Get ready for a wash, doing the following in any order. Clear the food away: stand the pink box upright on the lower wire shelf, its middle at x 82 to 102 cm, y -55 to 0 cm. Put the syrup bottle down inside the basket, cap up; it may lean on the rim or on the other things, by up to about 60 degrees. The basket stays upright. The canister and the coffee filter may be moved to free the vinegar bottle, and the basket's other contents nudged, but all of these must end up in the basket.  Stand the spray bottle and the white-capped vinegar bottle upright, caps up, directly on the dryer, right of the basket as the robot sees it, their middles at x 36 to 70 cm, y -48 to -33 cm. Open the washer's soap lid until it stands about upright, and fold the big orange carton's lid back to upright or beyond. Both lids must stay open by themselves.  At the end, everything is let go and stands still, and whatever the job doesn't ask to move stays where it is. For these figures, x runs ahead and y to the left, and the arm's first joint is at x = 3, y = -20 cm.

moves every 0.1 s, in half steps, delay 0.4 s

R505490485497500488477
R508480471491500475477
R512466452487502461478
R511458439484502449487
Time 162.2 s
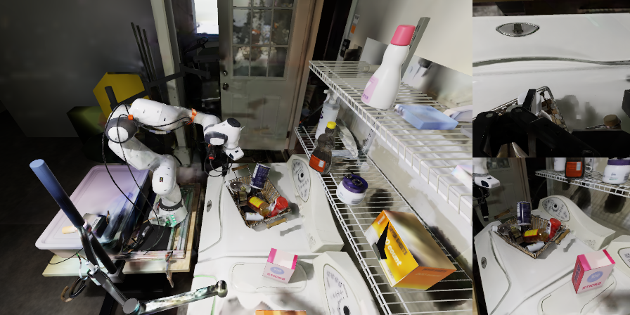C539 R477717487482598510503490599084e375619455

R509454435485504446500
R504456436485504446500
R499470451487504461500
R496484467490504473500
R497494481493504485500
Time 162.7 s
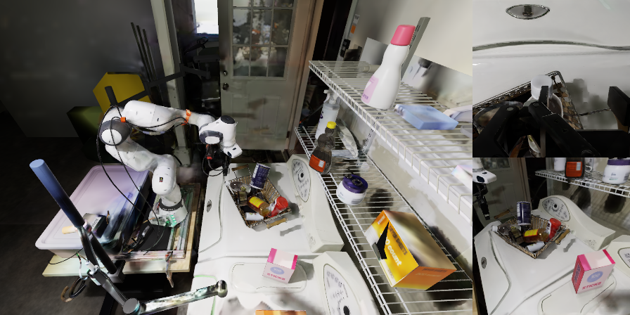C539 R480713482497600506501494600060e368622454

R501500487495504492500
R505500490496504493500
R507500489496504493500
R505498492497502495500
R501498494
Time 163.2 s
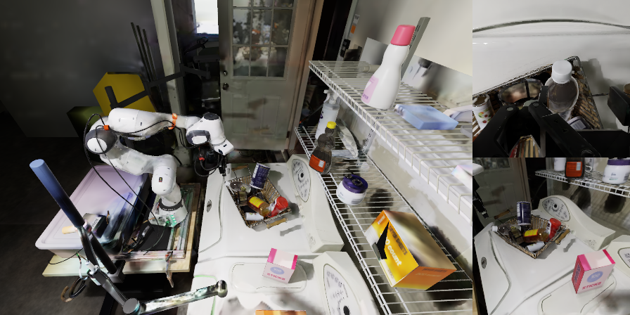C539 R479708476515599502501498600060e352632454

hold
hold
hold
hold
hold
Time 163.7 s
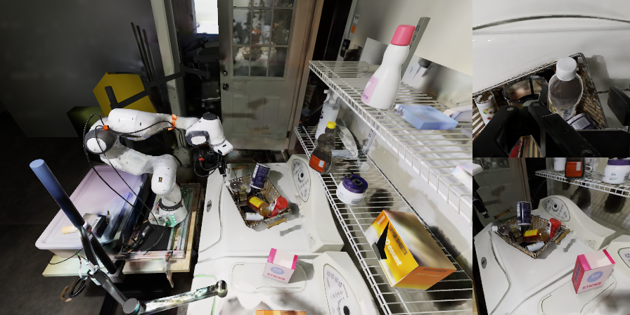C539 R480708475517599500503500600061e351633454

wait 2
R507524500501500497500
R513548499500500493500
R518570498499498491500
R516578499500498493500
R514570500498498494500
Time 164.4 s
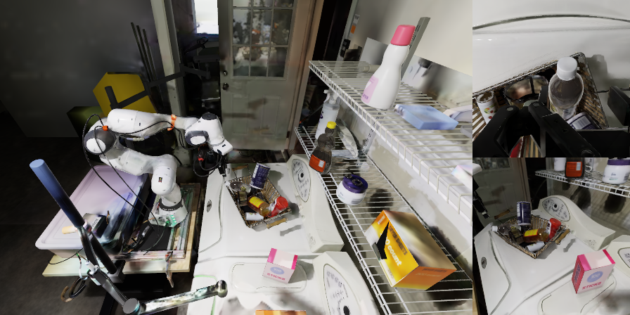C539 R480708474518598500503500600061e351633454

R513558501
R514548503501498497500
R512540504
R511534502
R508526505502500499500
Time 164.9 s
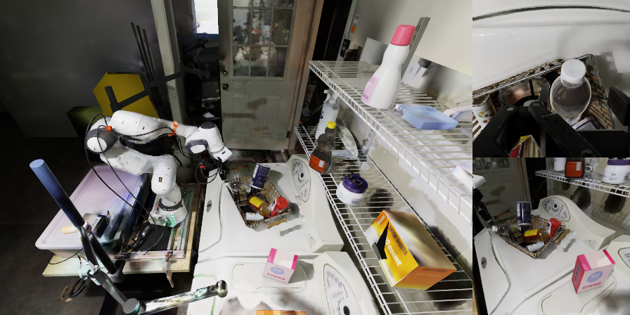C539 R483719474524597499502500600061e352632455

R508522505
R508522505
R508522505
R508524505
R505520504
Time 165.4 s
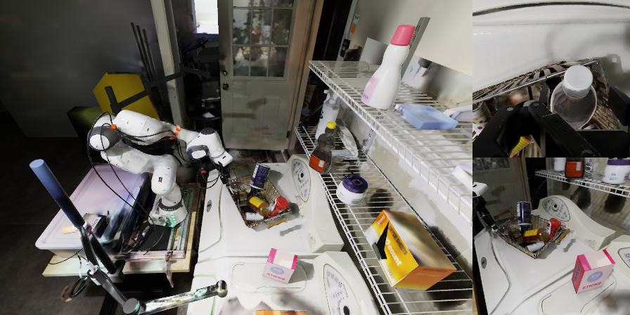C539 R485725473527596499502500600061e355630455

R505514504500500504492
R505510504500500504492
R505506504502500503493
R505504504
R505502504
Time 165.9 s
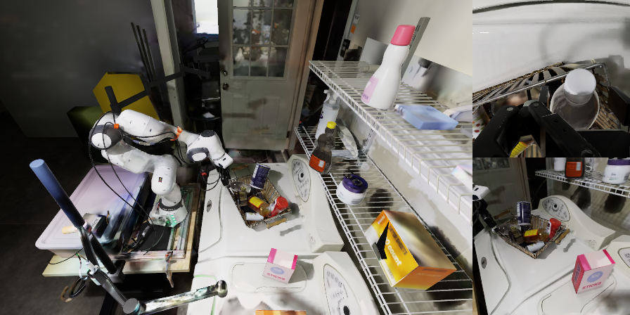C539 R485728473527596499501500600060e357628455

R504502502
R504500502
R504498502
R504496502
R502496503
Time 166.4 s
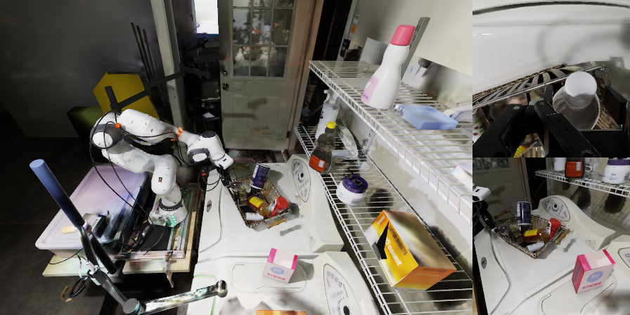C539 R485729474527596499501500600052e358627456

R499498503500500500460
R498500501500500500460
R497500499500500500460
R497500499500500500460
R497500499500500500465
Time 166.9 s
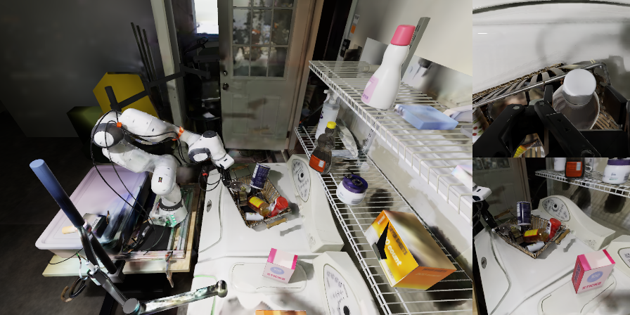C539 R486729474526597500502500600051e360626456

R497500499500500500465
R497500499500500500466
hold
hold
hold
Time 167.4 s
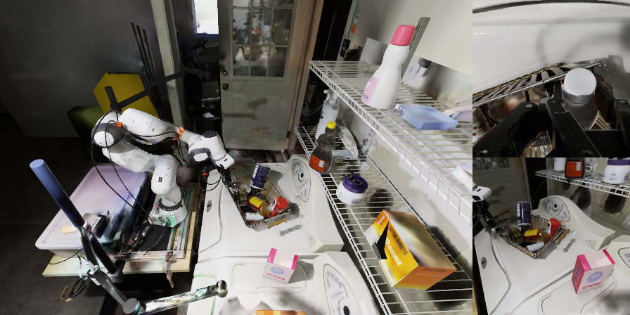C539 R486729474526597500502500600035e360626456

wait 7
R497486499498500508490
R497474499498500515490
R484456501500498522490
R474442500501498523468
R455432500501500521470
R439424501501500516470
R433402500500500519470
R437382502501500521490
R454354503503500527490
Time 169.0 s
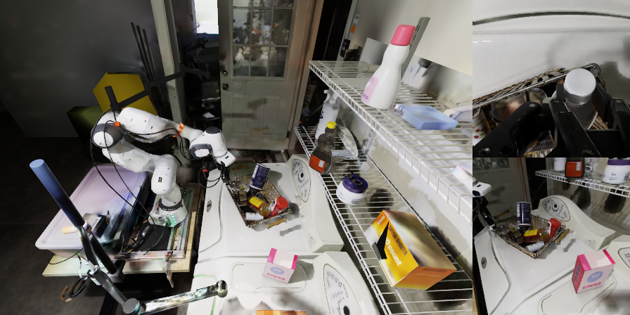C539 R483725474517599500501500600030e359627456

R475334506503500531490
R494322506503500534490
R508320502500500538490
R500500500500500500490
R500500500500500500490
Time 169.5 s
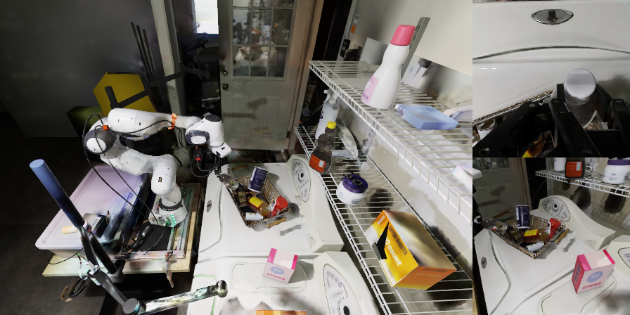C539 R470708474502600500502500600030e352632455

R496534498
R496524498498500494490
R508504502501500490490
R514494503500500488490
R518492505501500490490
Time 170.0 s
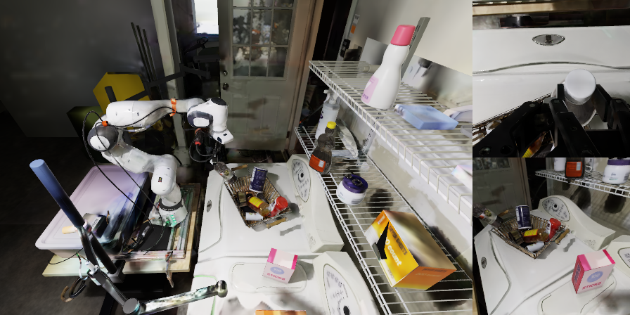C539 R466691474489599501502499600030e357629454

R518494505499500491490
R515496505500500493490
R511498502
R506500501
hold
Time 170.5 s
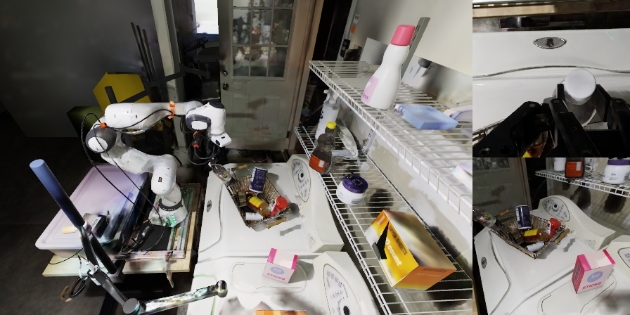C539 R465693474490599501502499600030e354630454

hold
hold
R506466494498502511490
R512432490498502523490
R533396477501508535490
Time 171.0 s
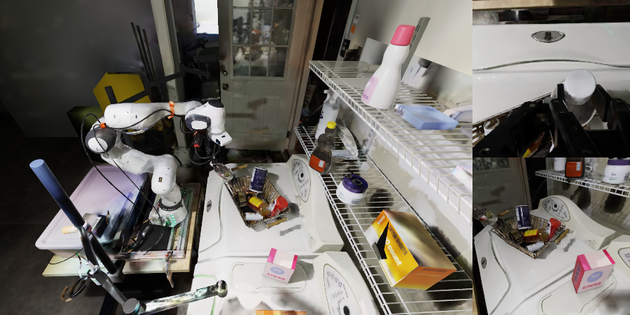C539 R467693475492600502501499600030e355630454

R553372464503516543490
R577390449507528541490
R591418438509536537490
R579450445507532529490
R574466446509534525490
R572472450511538521490
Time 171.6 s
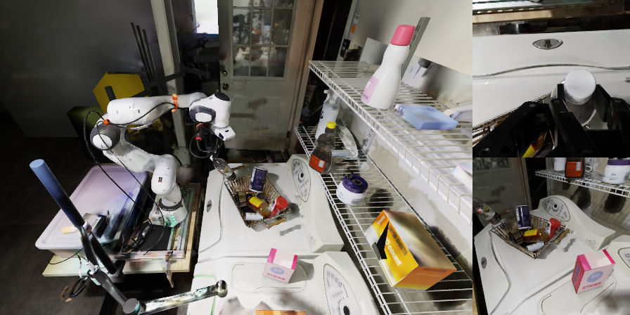C539 R469681473484599504505497600030e363625454

R554472461511532517490
R556472457512536516490
R561472454514540515490
R550474463513534513490
R558476456513536513490
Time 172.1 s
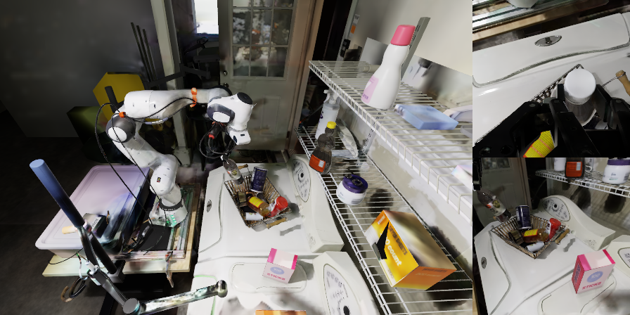C539 R483674463475596513527494596030e382616456

R564476452514538515490
R554478461513532513490
R560478457514534515490
R567476453516538514490
R555478460513532513490
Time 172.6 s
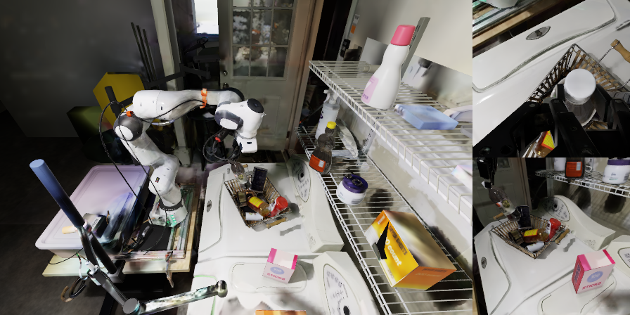C539 R493672455477594524548489587030e393614455

R561478454516534514490
R565478449516538514490
R554478459515532512490
R560478453515534512490
R565478449516536514490
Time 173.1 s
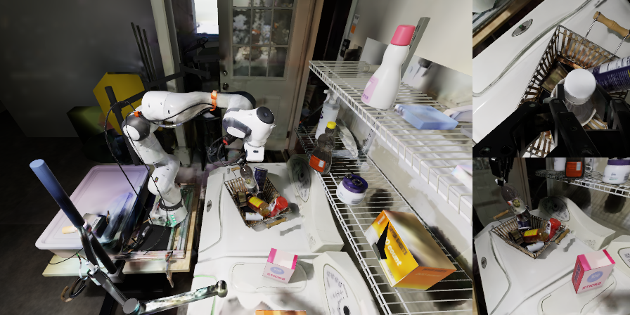C539 R503670448481592534565486574030e402613454

R554480459515530512490
R562480451515534512490
R567480448516538511490
R556482457515530512490
R561482450516532511490
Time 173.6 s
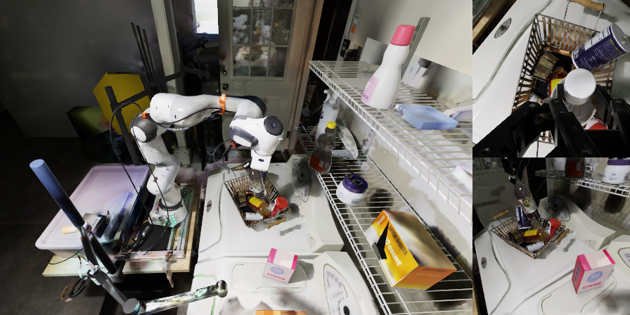C539 R515668439488589544582484555030e413614451

R567482446516536511490
R557484455514530510490
R561484450514532510490
R567482446516536511490
R557484455514530510490
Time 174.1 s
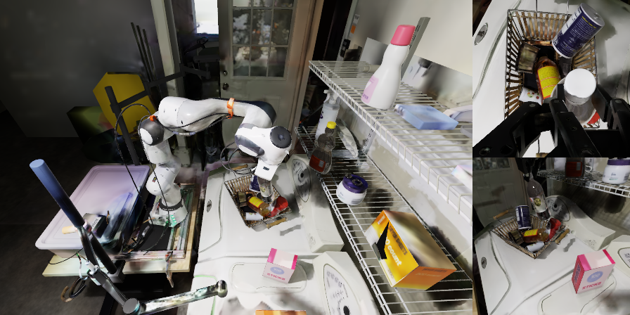C539 R525666431496585552593483534030e423616447

R561484447515532509490
R565486442515536509490
R556486450514530508490
R562488444513534509490
R571488441515538509490
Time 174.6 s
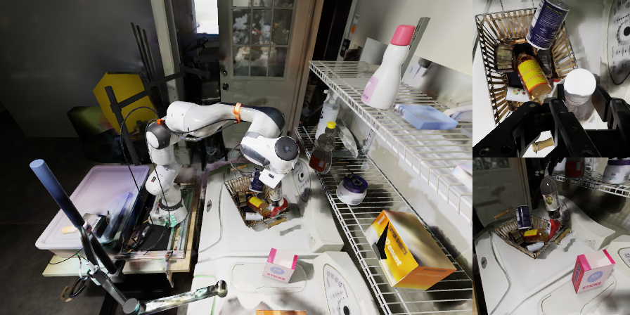C539 R537663423506582557598484511030e431619444

R562488449511532507490
R570490442513534506490
R575490436513538506490
R565492445510532505490
R569500440510534505490
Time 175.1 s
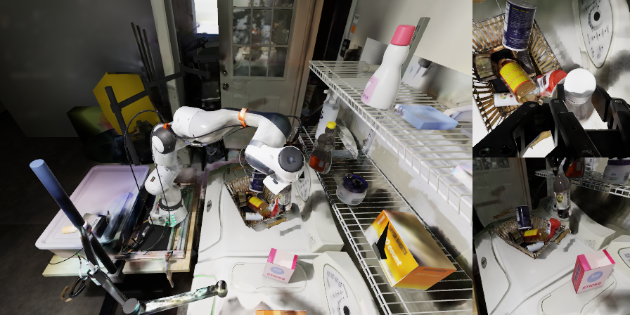C539 R546661415516578560599488489030e438623439

R575506436513538506490
R565506445512532504490
R551536453509526504490
R540562463508518505490
R536580470508516502490
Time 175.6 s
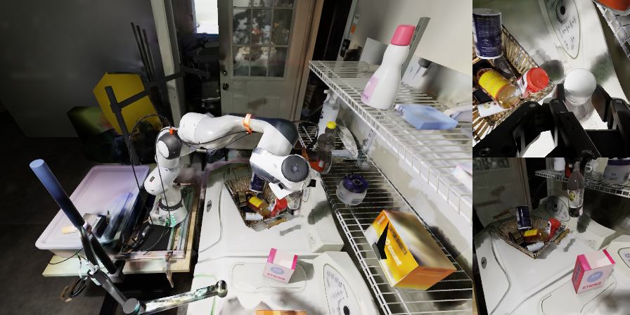C539 R557660407527576560594492467030e444627435

R523594481508512502490
R514602491507508500490
R504604500506504498490
R499578503506500498490
R497576502505500497490
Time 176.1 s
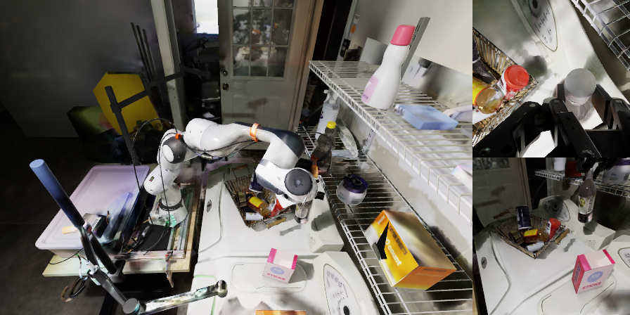C539 R565666401534575557589495454030e448631433

R496576500505498497490
R496578500504500495490
R497574502505500497490
R498564504507500496490
R498552504507498496490
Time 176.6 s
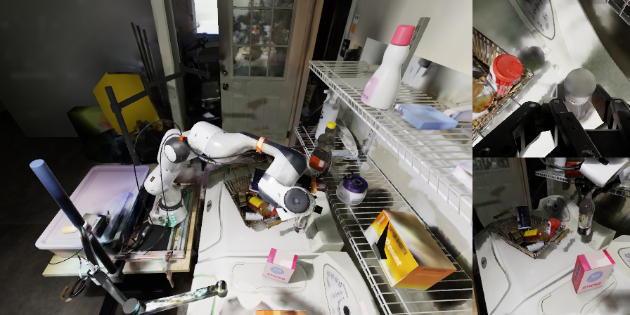C539 R567684400534575557587497451030e449631434

R499542503506498494490
R500536500504498495490
R502530499504500495490
R502528499
R502526499505500497490
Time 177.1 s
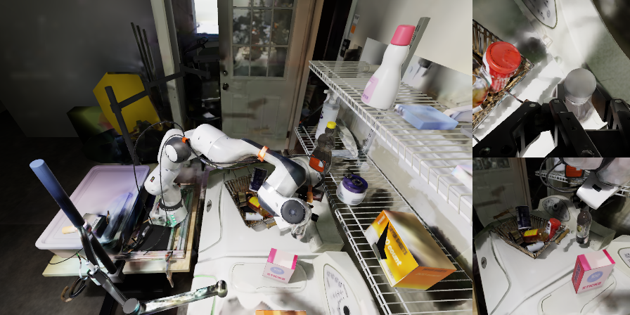C539 R567696400534575557587498451030e450631435

R500528500505500497490
R502526499505498497490
R502520499504498495490
R502514499504500495490
R502510499504500495490
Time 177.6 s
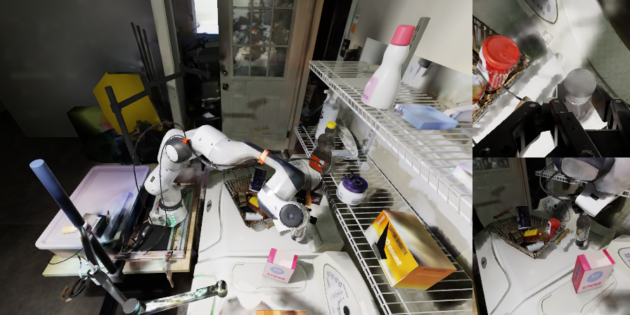C539 R567700401534575557587497451030e450631435

R502508499505500497490
R500506500505500497490
R502506499
R501506497
R500504496
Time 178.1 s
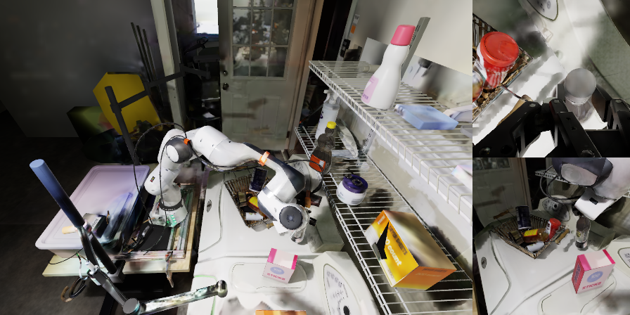C539 R567702401535575557587497451030e451632435

R500502496
hold
hold
hold
hold
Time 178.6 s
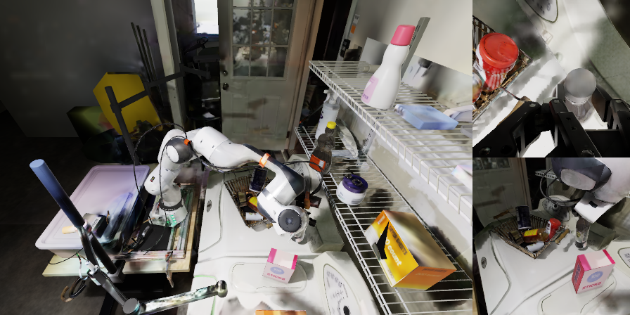C539 R567703401535573558587497451030e451632435

hold
hold
hold
hold
hold
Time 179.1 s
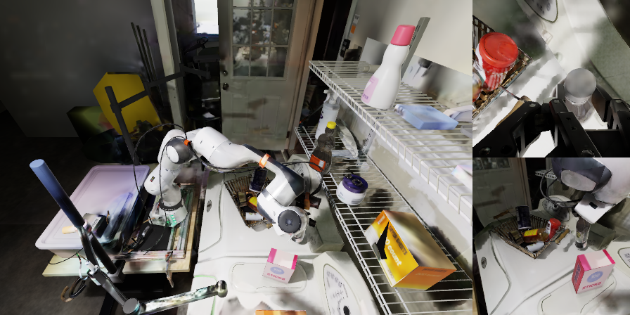C539 R567703401536573559587497451030e451632434

R496512498499500503490
R492524495498500504490
R492532495497500507490
R490538495497498507490
R490540495495498508490
R490538495494498506490
R490534495494498506490
R490528495495500503490
R491528496495500503490
R491528496
R490524499
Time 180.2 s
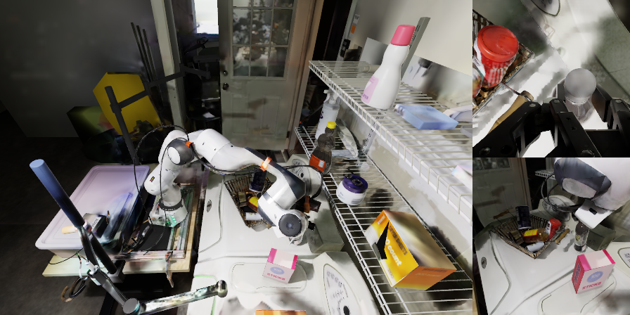C539 R567708400534574559587499451030e452633434

R491520501
R493516500
R494512502
R494512502
R494510502
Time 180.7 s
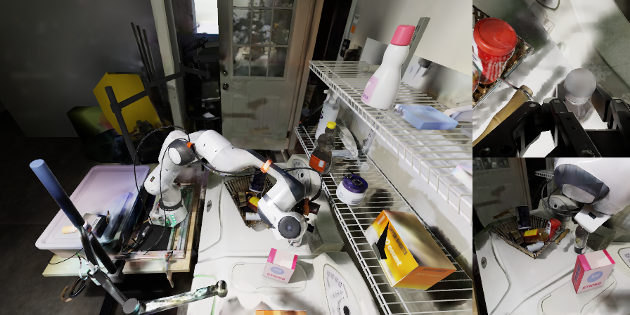C539 R566711400534574558587499450030e453634434

R494508502
R497504502
hold
hold
hold
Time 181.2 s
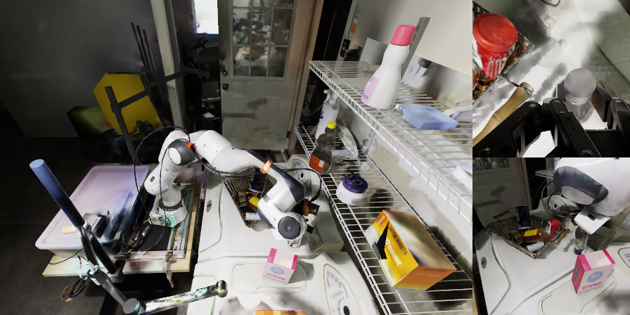C539 R566712399533575557587499451030e453634434

hold
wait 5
R497500499501500502531
R497500499501500502531
R497500499500500500531
R497500499500500500524
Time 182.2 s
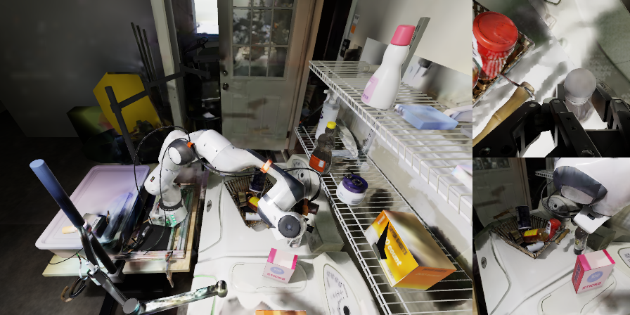C539 R566713400533575557587499451030e453634434

R498498501500498500516
R500498500500498500508
hold
hold
hold
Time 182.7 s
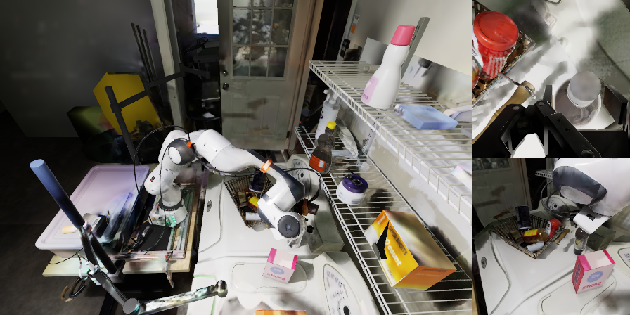C539 R565713400533576557587499451057e452633434

R500466500
R501432502
R504400510490490492506
R506382517481482486506
R507392526475476480506
R507410533473470477500
R507430533470468474500
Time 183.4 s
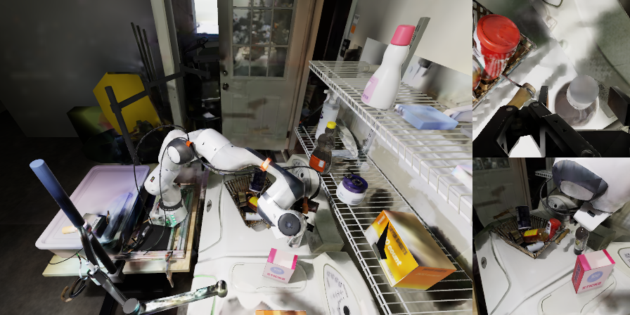C539 R565709400533576556588497452062e451632435

R511442529468468473500
R513448527467470471500
R511450529467470471500
R510448531467470471500
R509446532467470471500
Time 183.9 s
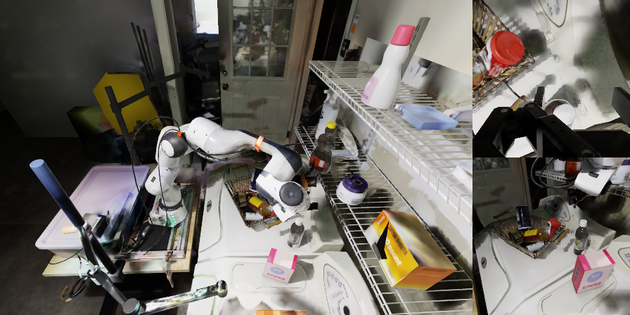C539 R566689404534580550593479469068e445627439

R507444533469470470500
R507444533469468470500
R507446533469468470500
R508446531466468469500
R509446532466470469500
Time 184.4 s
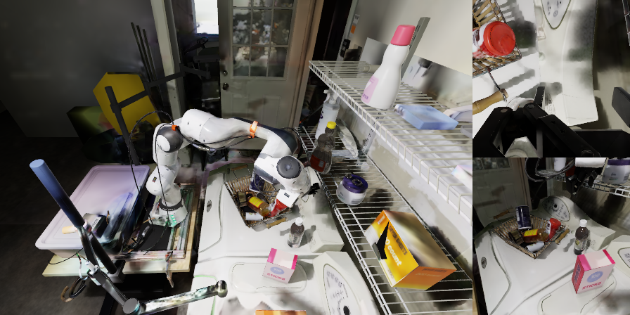C539 R568678410539583540591459495068e439622443

R509446532466470469500
R508446535467468471500
R507444533467468471500
R509444532467468471500
R509444532466468469500
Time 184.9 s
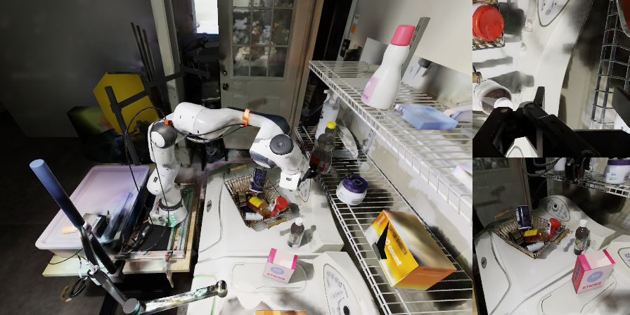C539 R570668414546582533582446520068e432619447

R509444532466468469500
R509446532466468469500
R509444532466468469500
R510444531467470471500
R511444533467470471500
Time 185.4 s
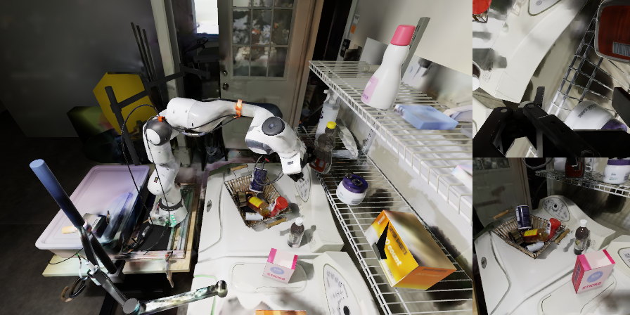C539 R571657420555579527564440547068e426617449

R511444533466468469500
R511444533466468469500
R511444533466468469500
R511442533466468469500
R513440535466468469500
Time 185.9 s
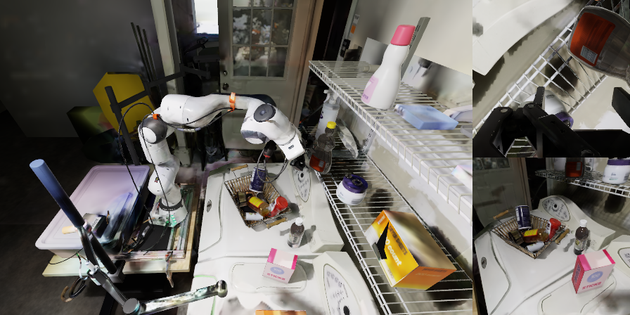C539 R573644427564573523539443572068e420615451

R514440536468468468500
R515440538468468468500
R516440537469468470500
R516438537471468469500
R518436536470468467500
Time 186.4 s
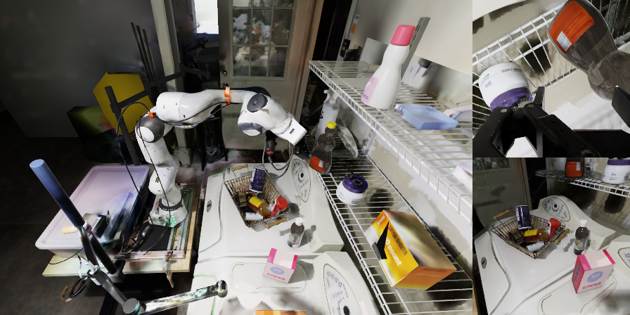C539 R574633432572566522513456589068e416614452

R521432537470468467500
R520434535471468469500
R521434534472470471500
R524436530473472472500
R524438527475474471500
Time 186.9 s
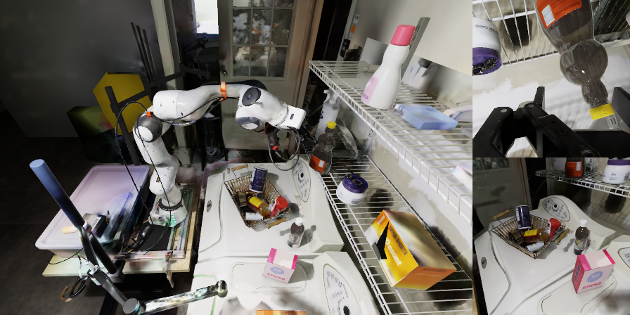C539 R575623438578558525487475596068e413614453

R522454519483482480500
R521470510491490486500
R522482505496496490500
R521488503498498494500
R520488502500498493500
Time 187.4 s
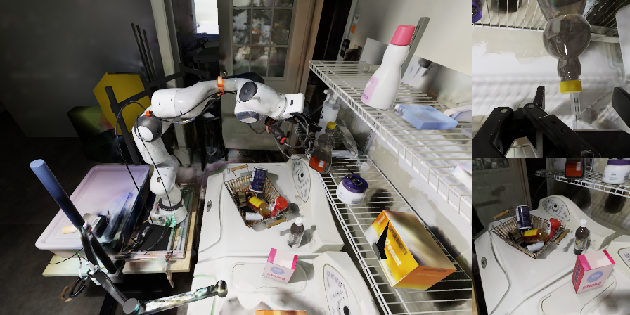C539 R575613444581550530467495594068e413614453

R520488502501498494500
R520490502
R519494500
R514498500
R509500499
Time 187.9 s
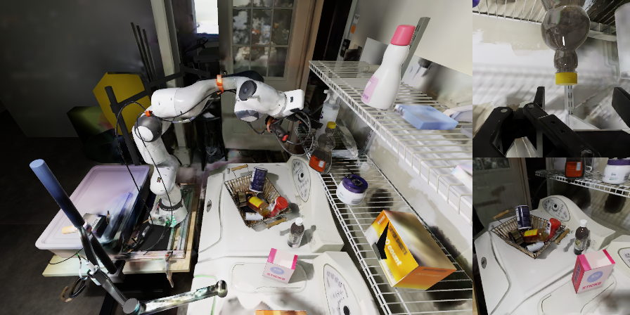C539 R575611445582549532464499593068e413614453

hold
hold
R496498498
R496500500
R496500500
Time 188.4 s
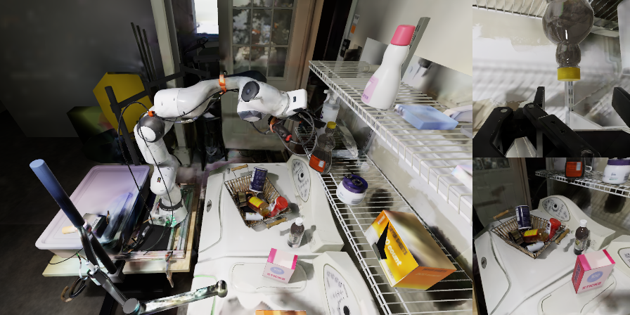C539 R578610445582547532464500593068e415614453

R496502500
R496502500
R496502500
R497502502
R496502500
R516512511
R536522520
R557530526
R569534527
R571526522
R566520518
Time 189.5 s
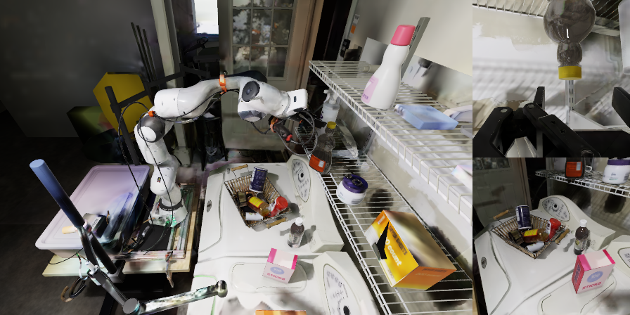C539 R579610445582547532464499593068e416614453

R556512514
R550508511
R541504509
R535502506
R532500506
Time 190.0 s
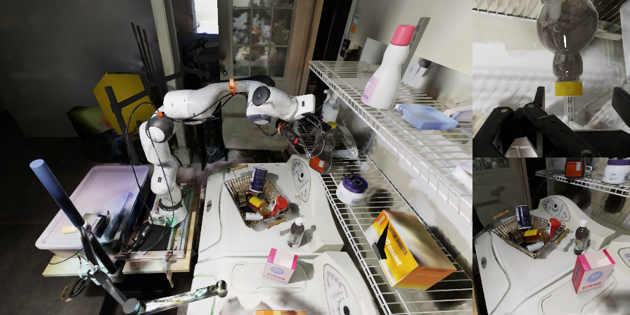C539 R587616450581548533463499593068e423616454

R529502505
R529502505
R530504507
R527502504
R523500502501502497486
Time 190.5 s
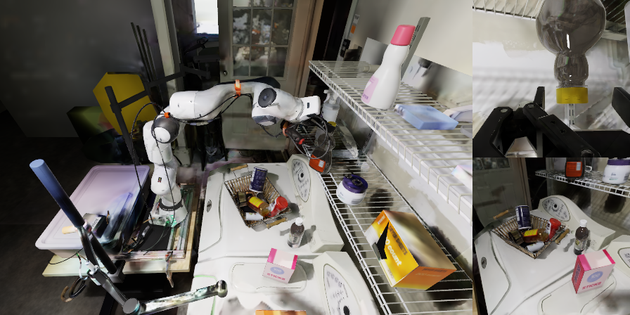C539 R592618452581548533463499593068e428617454

R519498500501502497486
R514496500501502497488
R513496499
R513496499
R512496500
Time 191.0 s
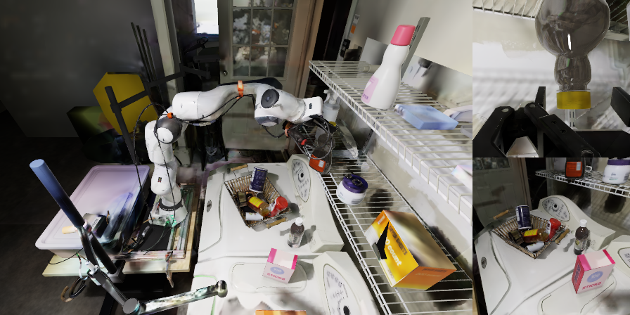C539 R594620453581548533463499593062e430618455

R509498499
R505500497
R502500496
R500500496
hold
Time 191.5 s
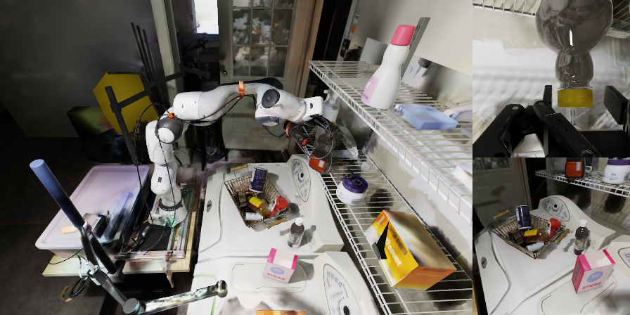C539 R596619453582547532464499593054e431618455

R497500499500500500460
R498500501500500500460
R497500502500500500460
R497500502500500500460
R497502502498500501466
